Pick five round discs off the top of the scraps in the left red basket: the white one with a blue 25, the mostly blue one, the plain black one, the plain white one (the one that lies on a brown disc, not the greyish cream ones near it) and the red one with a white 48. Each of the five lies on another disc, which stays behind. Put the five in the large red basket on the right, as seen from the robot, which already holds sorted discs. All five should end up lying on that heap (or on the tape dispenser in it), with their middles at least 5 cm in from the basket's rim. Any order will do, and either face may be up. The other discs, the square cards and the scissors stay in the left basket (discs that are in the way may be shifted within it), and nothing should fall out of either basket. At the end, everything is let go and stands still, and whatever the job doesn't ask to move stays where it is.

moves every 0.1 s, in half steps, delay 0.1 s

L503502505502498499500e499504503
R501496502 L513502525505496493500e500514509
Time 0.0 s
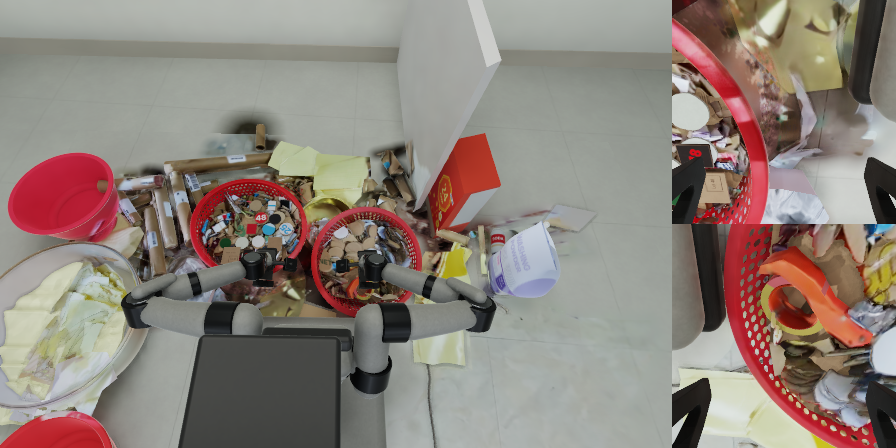C561 R529800360499600501499499600089e585713307 L441798362500600501498501400089e385712310

R499496503 L523504551510488485500e501528518
R499498503 L528508573516480480500e503544526
L537510585518474474500e505558529
L535512595519466472500e506570528
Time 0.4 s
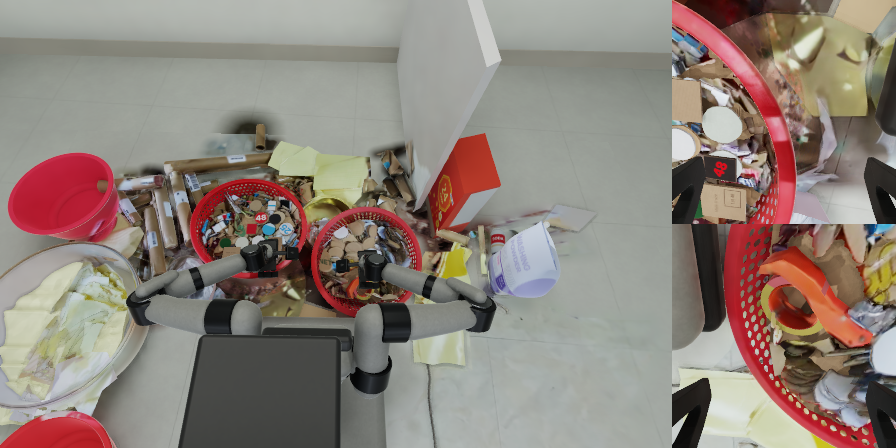C561 R529800360499600501499499600089e585713307 L446798374511599511509510401089e385718313

L526510602519458467500e509580525
L515512599518452465500e510588518
L497514595513446466500e513592511
L480520581507444467500e515592503
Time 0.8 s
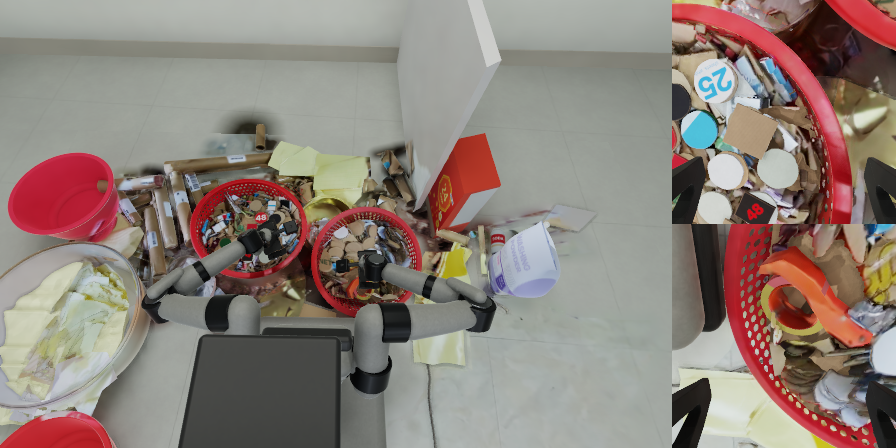C561 R529800360499600501499499600089e585713307 L449798396527591532543518412089e387733317

L461524571506442469500e518588495
L449530553501442472500e518582488
L443536533497446477500e516572484
L445534521497454481500e516558482
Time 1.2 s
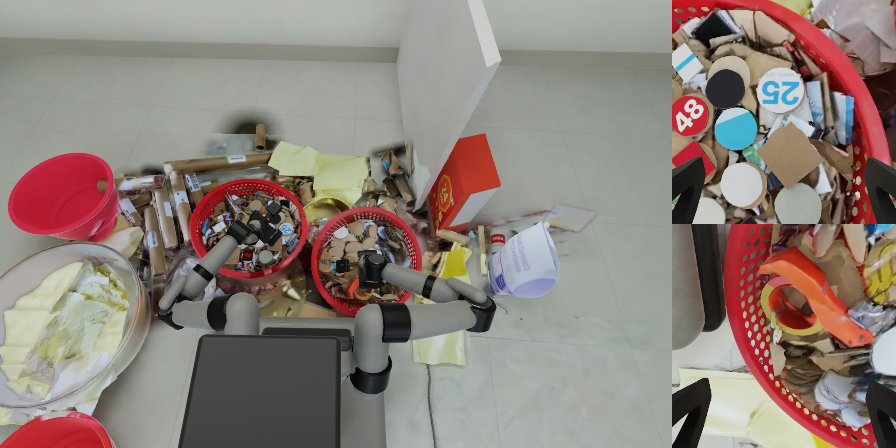C561 R529800360499600501499499600089e585713307 L439802411528583548578508439089e390750316

L457528509497466486500e512544484
L474520503497480490500e509528491
L493508499498494496500e505512497
hold
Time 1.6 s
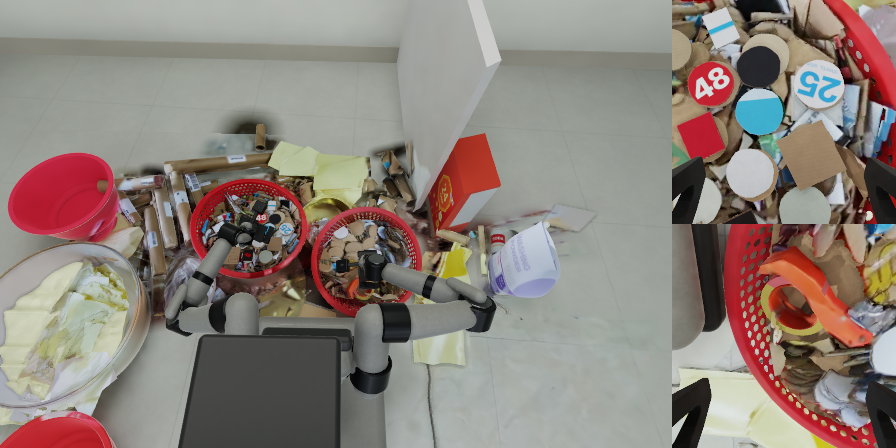C561 R529800360499600501499499600089e585713307 L431806413526582552590499456089e392757313

L503496501
L501496502
L501496502
L501496502
hold
